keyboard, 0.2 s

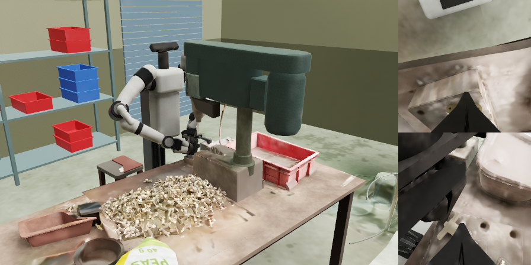R -22 769 1811, 38 48 79, 90 0 -43, 0. L -34 785 1850, 7 99 -12, 89 -1 45, 0. Camera 832, 0 34 94, 100 0 0

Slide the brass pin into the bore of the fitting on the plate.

L> d1 s2
